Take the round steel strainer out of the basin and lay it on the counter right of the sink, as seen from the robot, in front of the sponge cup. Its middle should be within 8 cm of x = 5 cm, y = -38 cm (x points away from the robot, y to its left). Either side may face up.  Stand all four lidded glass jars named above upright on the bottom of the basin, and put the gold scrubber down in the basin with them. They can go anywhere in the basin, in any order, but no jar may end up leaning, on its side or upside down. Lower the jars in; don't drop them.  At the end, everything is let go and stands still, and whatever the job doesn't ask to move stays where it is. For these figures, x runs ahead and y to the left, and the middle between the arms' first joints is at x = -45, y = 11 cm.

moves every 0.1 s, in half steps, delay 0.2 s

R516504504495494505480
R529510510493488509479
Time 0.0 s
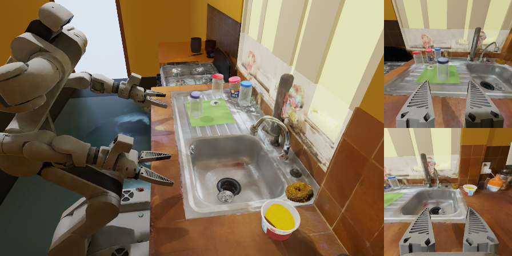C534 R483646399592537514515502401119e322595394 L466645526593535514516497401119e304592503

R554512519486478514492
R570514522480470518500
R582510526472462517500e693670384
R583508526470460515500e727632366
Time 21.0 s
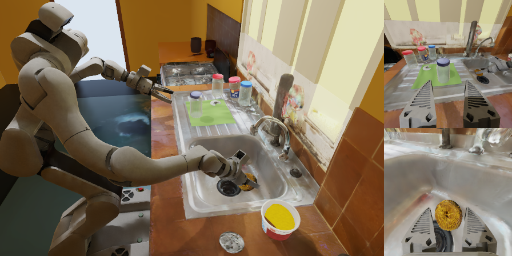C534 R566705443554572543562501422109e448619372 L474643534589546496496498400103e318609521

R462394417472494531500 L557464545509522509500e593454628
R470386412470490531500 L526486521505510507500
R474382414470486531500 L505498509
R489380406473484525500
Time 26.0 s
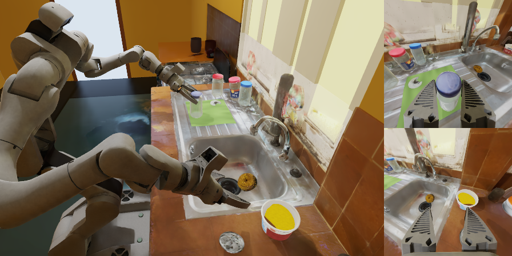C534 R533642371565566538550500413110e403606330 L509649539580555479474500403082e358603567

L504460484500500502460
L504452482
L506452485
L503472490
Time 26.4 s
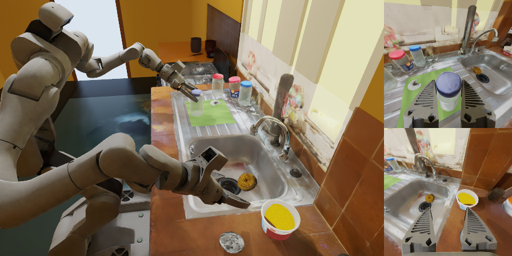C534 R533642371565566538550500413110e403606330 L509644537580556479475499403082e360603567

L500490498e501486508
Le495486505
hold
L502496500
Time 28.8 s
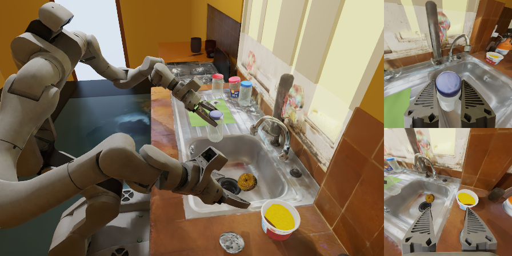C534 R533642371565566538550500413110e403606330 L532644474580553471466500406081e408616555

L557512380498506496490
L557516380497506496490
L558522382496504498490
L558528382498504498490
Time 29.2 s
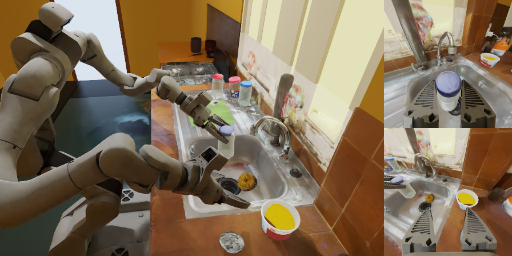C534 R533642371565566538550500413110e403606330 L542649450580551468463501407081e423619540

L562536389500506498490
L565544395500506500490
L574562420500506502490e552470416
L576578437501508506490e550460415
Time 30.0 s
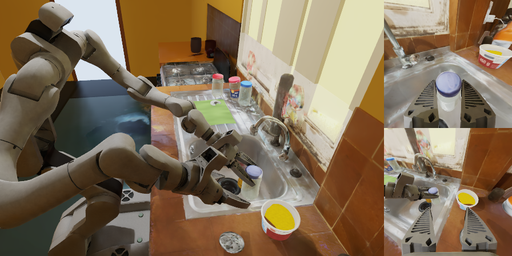C534 R533642371565566538550500413110e403606330 L566677417575555462456499410081e444611509

L507536495
L502526498
L502510496
L498508500
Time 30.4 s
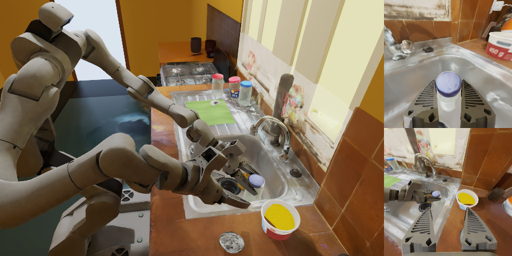C534 R533642371565566538550500413110e403606330 L570687417574555463456499410081e447607502

L496508502
L496508502
L496508502
L496508502
L496508502
L496508502
L496506502504502502524
L496506502504502502524
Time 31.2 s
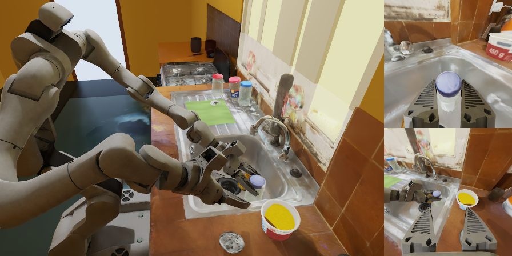C534 R533642371565566538550500413110e403606330 L570687416575555462455499410081e447607501

L484490512502500502522
L471474525
L457454557502498504500
L446446584505496507500
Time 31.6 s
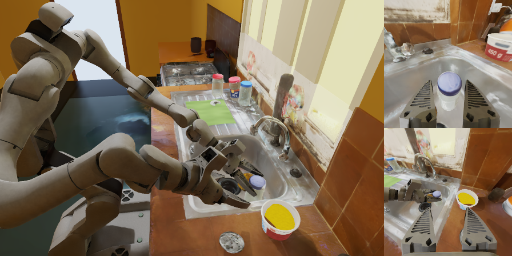C534 R533642371565566538550500413110e403606330 L569684417575555462455500411103e446608505

L443446608507494507500
L442450616505494507500
L447458625505494507500
L451462627507494507500
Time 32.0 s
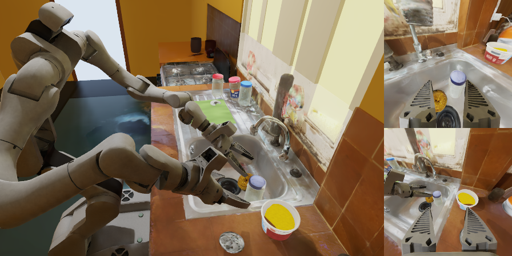C534 R533642371565566538550500413110e403606330 L560672434574558466459499409103e438615523

L454466630507492509500e450512561
L456468630507492509500e451508557
L455474624505494509500
L460474630505494507500
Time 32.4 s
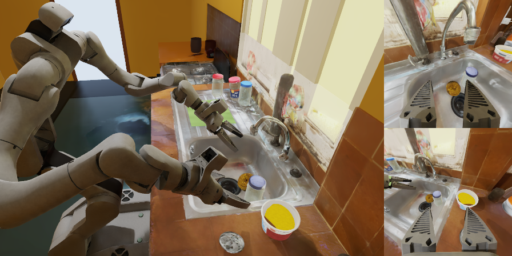C534 R533642371565566538550500413110e403606330 L552661460574562472465499406103e429617538

L464476635507492507500
L466478635507492507500
L470480633505492507500e459450576
L472482634505492507500e456436581
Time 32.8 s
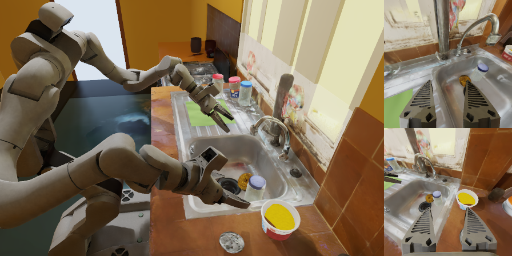C534 R533642371565566538550500413110e403606330 L546654487573565478472499404103e420614550

L484468651506488503500
L485466645504488500500
L479478639504490502500
L476482636501490506500e445418556
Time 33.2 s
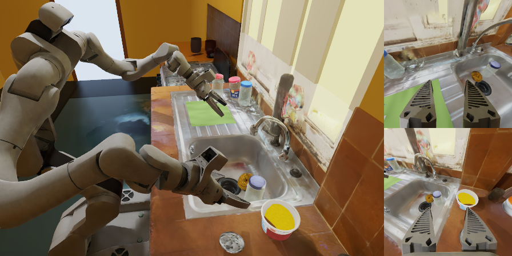C534 R533642371565566538550500413110e403606330 L541649514572568484478500403103e411604563

L477480640502490504500e445406554
L484470653504488500500
L482474649504488502500
L483476643502488502500
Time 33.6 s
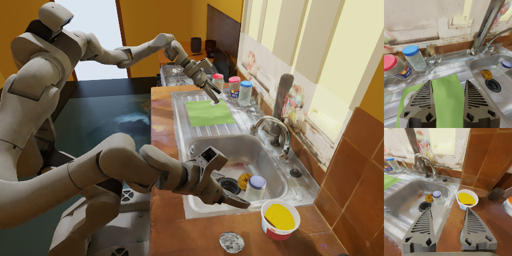C534 R533642371565566538550500413110e403606330 L536644541570570488484499401103e401590573

L485472643502488500500e464428516
L483474643502488500500e473434511
L482472649504488500500
L483472643502490500500
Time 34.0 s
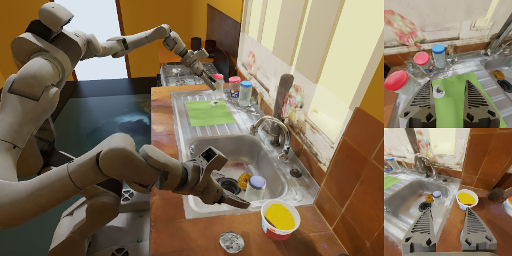C534 R533642371565566538550500413110e403606330 L532640569570571493491499400103e393577577

L486470635502490500500
L490464632502490498500e510484501
L496464598500492498500e512498499
L497480558496494500500
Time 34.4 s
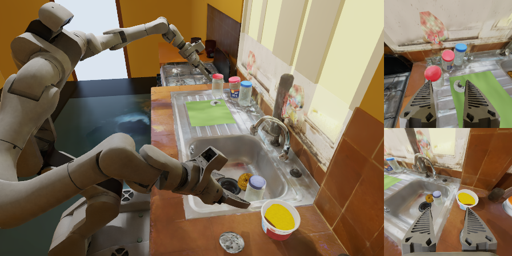C534 R533642371565566538550500413110e403606330 L528636597569572499498501400103e391568578

L497490526
L499492510
hold
hold
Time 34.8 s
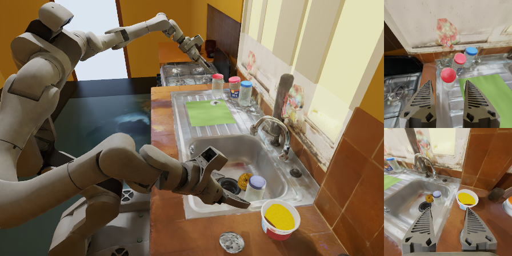C534 R533642371565566538550500413110e403606330 L528633608570572501501500400103e393568578

hold
L510516499
L524532499
L545546493
L563550491
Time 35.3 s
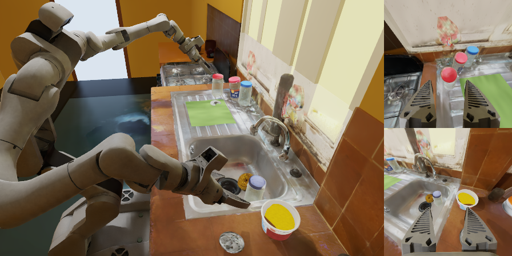C534 R533642371565566538550500413110e403606330 L529636609569573502502501400103e395569578

L566540490
L563530491499502494500
L547518494
L535510492
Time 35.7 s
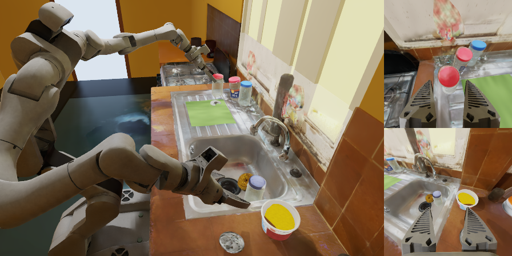C534 R533642371565566538550500413110e403606330 L537648609568573502502500400103e404574576

L521500496
L512494497
L510492499
L508494499
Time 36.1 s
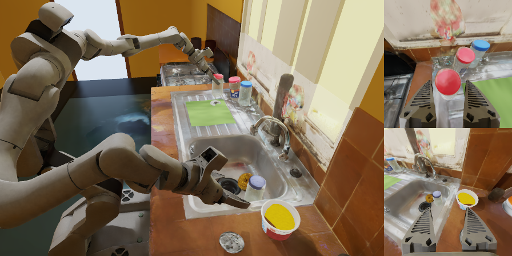C534 R533642371565566538550500413110e403606330 L542651608569573501502500400103e408576575

L508494499
L504496498
hold
hold
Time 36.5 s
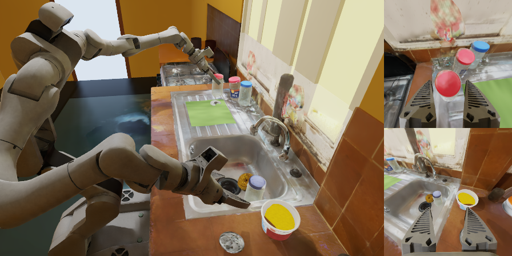C534 R533642371565566538550500413110e403606330 L543650608569572501502500400103e409576575

hold
L502498498500500500460
L500498500500500500460
L500498500500500500460
L500500500500500500460
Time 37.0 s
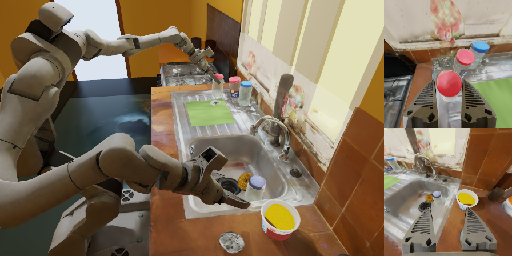C534 R533642371565566538550500413110e403606330 L543650608570572501501500400084e409576575

L499480492500500500460
L500458484500500500460
L496454481
L494456483
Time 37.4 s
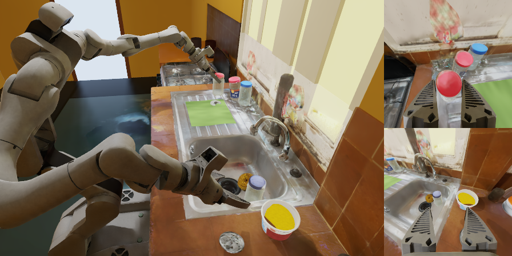C534 R533642371565566538550500413110e403606330 L544647607570571501501501400083e408575575

L495474491
L494492497
L494502501
L492506501
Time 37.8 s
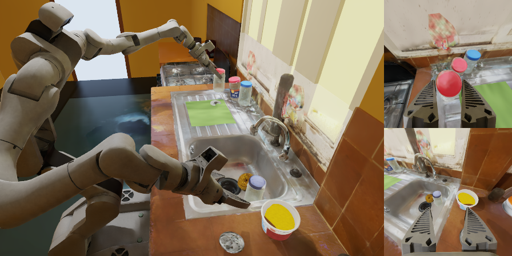C534 R533642371565566538550500413110e403606330 L544639604570571501501501400083e408573575

L492506501
L492506501
L496502500
hold
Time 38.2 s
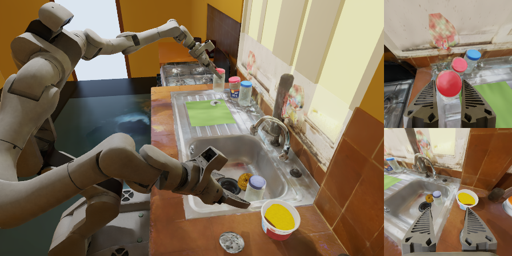C534 R533642371565566538550500413110e403606330 L544639604570571501501501400083e408573576

hold
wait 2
L499498476500504500490
L499496454500508498490
L496496417500516496490
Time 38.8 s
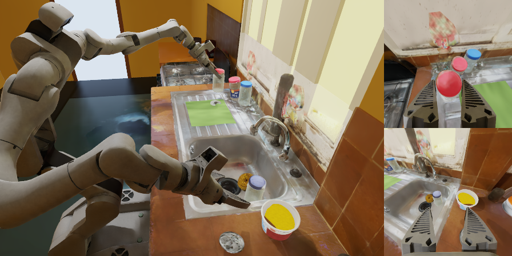C534 R533642371565566538550500413110e403606330 L543639603570572501501500400083e407574576

L493496390500522496490
L489500372502526498490
L490500368502526498490
L492498364500526496490
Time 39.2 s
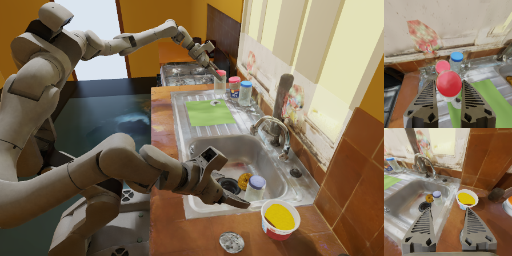C534 R533642371565566538550500413110e403606330 L544636585572569492489500401083e403576576

L492496364498526496490
L493496360498526496490
L495492360498528496490
L495494358498528496490
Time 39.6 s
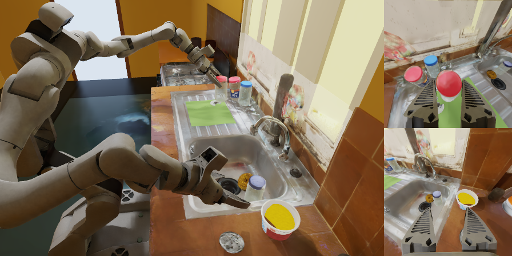C534 R533642371565566538550500413110e403606330 L542634558571567479471500404083e401578576

L496492361497528494490
L496492361497528494490
L499490359497530494490
L503488355497530492490
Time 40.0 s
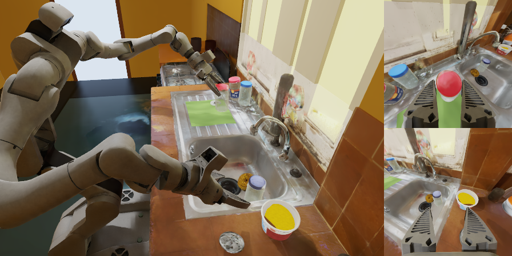C534 R533642371565566538550500413110e403606330 L540635530567565464453499412083e404582575

L503488357497530492490
L501498355497534494490
L501504357497534494490
L500518367499534494490
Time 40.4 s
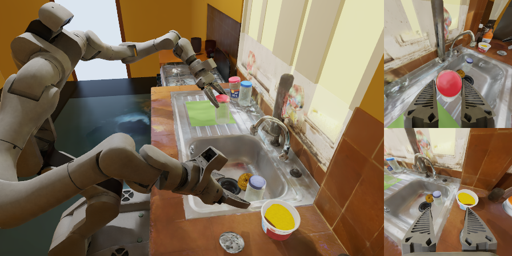C534 R533642371565566538550500413110e403606330 L538638502558564450436499424083e412585572

L497534373500536496490
L493558390502536500490
L493574407504536500490
L492594431506532501490
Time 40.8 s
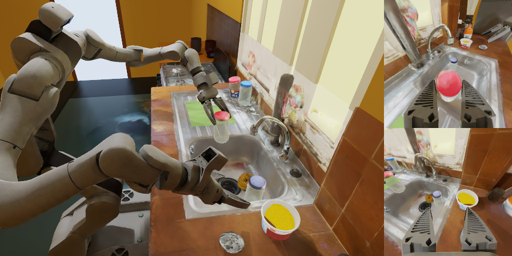C534 R533642371565566538550500413110e403606330 L535648476544565438419499442083e423588565

L490602446508530501490e547530447
L491606461508526501490e538534448
L488606464504522500490
L493584477502514500490
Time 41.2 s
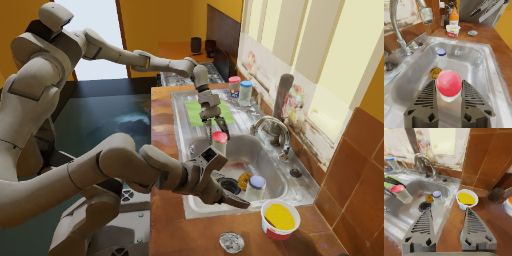C534 R533642371565566538550500413110e403606330 L532669465528571435408500461083e434592556

L498562486500508498490
L499540490
L497530492
L501514494
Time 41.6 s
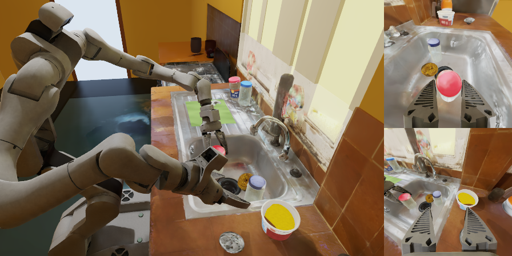C534 R533642371565566538550500413110e403606330 L531686462522572435405499468083e438596549

L501504494
L498504498
L498504500
L498504500
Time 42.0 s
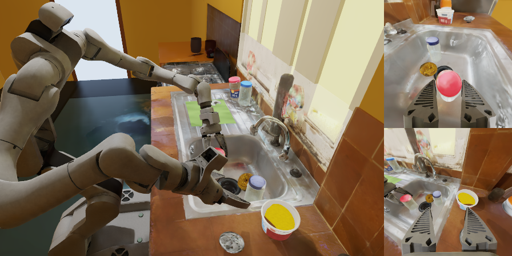C534 R533642371565566538550500413110e403606330 L531688461522572434405500468083e438597548

L498504498
L498504500
L498504500
L498504500
L498504500502500500522
L498504500502500500522
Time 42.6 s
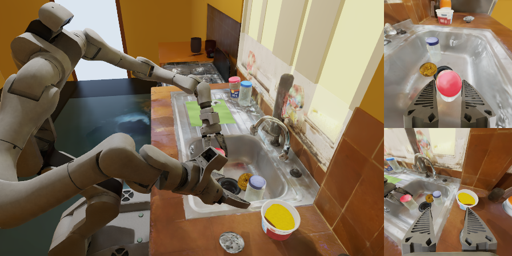C534 R533642371565566538550500413110e403606330 L531688461522572434405500469083e438597548

L496484514500500500521
L497462526500498500500
L500436554498490502500
L501416575496484502500
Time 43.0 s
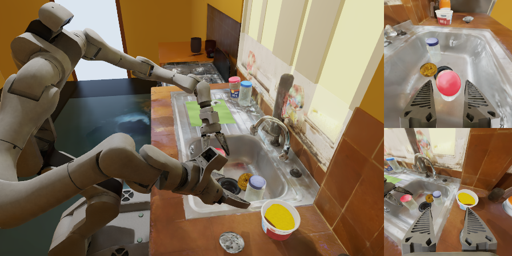C534 R533642371565566538550500413110e403606330 L531686462522572434405501469103e437597550

L507416597496478500500
L511424608494472497500
L512436618494470497500
L509446624496468500500
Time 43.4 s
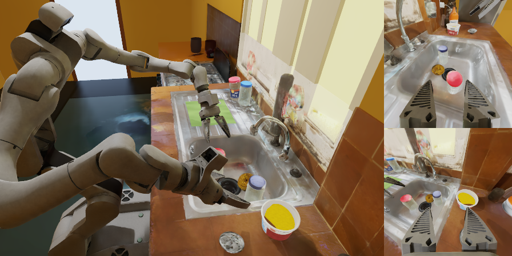C534 R533642371565566538550500413110e403606330 L533668476532568434409501458103e428591560

L511456628496468500500e431492538
L509464630496468498500e432496530
L501482627494468499500
L503486629494466499500
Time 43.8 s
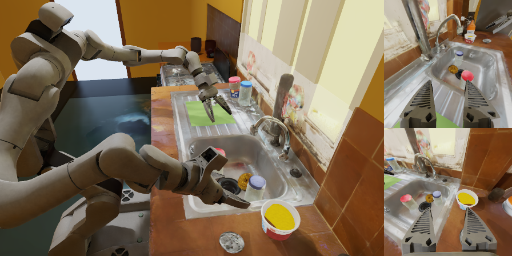C534 R533642371565566538550500413110e403606330 L538653501549563440421502438103e415587570

L508486634496466498500
L508488634496468498500
L510486634496468498500
L512482634497468494500
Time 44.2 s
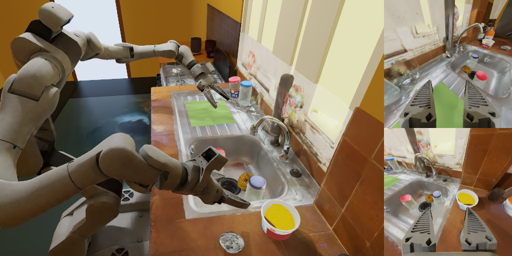C534 R533642371565566538550500413110e403606330 L541647528564559451438501421103e403585574

L512482632497468494500e465510504
L512486632497468494500e472516501
L509496630497466496500
L508496632496466498500
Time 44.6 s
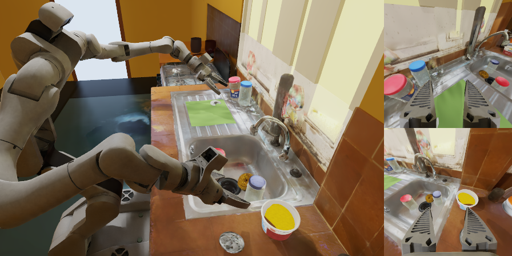C534 R533642371565566538550500413110e403606330 L545640556577554466458502409103e395584576

L509490624497470496500
L510488618497470496500
L510490588497478496500
L507490559498486496500
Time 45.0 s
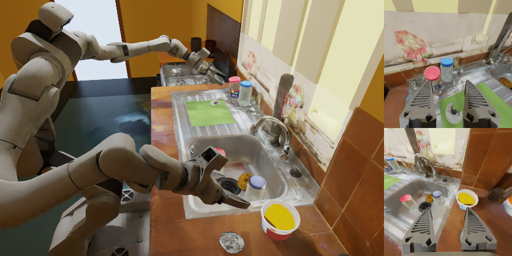C534 R533642371565566538550500413110e403606330 L547638583585551484481502402103e393585576

L505492529498492498500
L505492509e502510498
L504494500
hold
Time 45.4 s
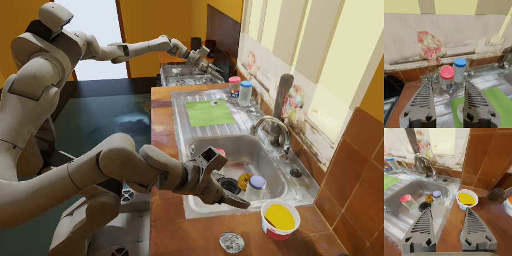C534 R533642371565566538550500413110e403606330 L548637593587549492490502401103e393586576

L498504500
L496504500
hold
hold
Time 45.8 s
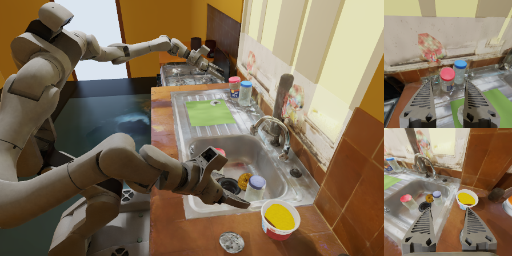C534 R533642371565566538550500413110e403606330 L548637593587548492490501401103e393587575

hold
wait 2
L518510498
L538518501
L564520504
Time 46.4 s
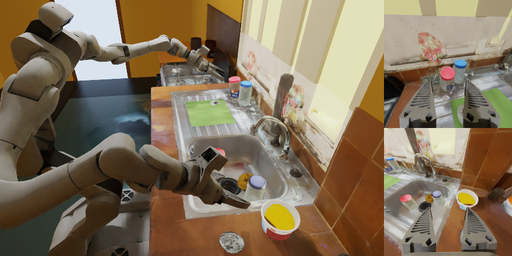C534 R533642371565566538550500413110e403606330 L548638593587549492490501401103e395587575

L584516502
L587508498497500494500
L579500497497500492500
L561494499499500492500
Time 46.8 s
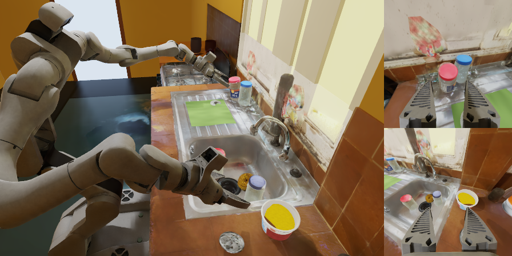C534 R533642371565566538550500413110e403606330 L559648593585552491490500401103e406589572

L543492495
L524488499
L514488500
L508490501
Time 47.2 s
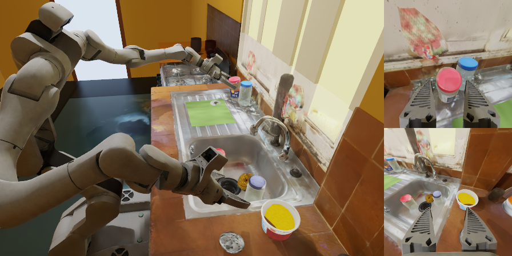C534 R533642371565566538550500413110e403606330 L568650592586550491490499401103e417589568

L506490501
L506490501
L506490503
L504494502
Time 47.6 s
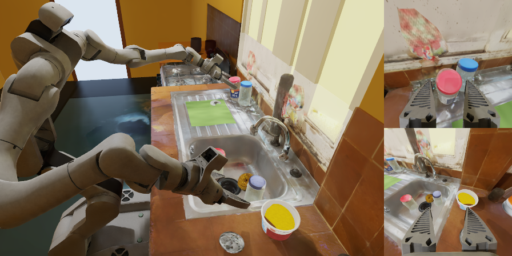C534 R533642371565566538550500413110e403606330 L569650592586550491490499401103e418589568

hold
hold
hold
hold
